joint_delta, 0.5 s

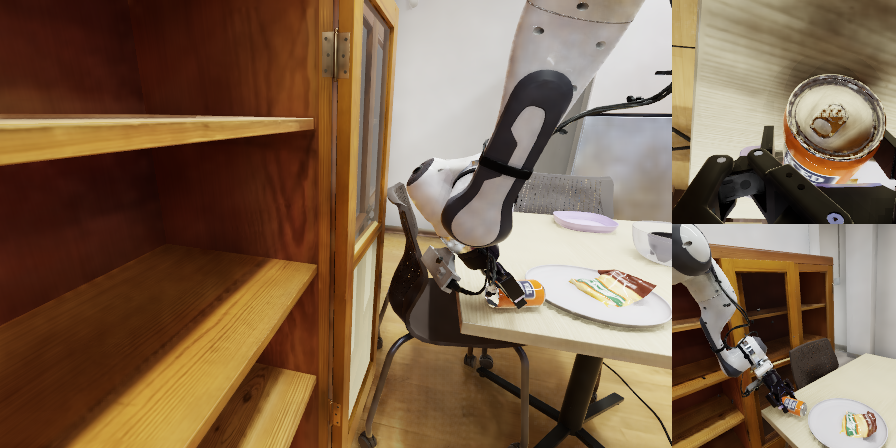R joints 7 44 -10 -109 -44 130 139, 553 -146 27, -18 -62 -77, 96 -27 0, 72. Camera 94 407 385, 90 -31 -31, -32 -95 0

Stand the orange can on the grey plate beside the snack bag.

R500503500500499503503495
